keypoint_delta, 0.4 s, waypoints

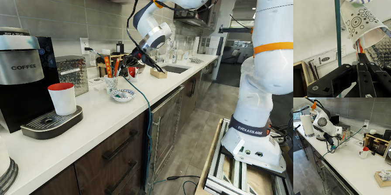R -137 185 872, -72 68 14, -50 -37 -78, 2. Camera 351, 2 40 92, 100 -5 0

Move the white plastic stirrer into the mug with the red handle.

R515463506498499498502502505
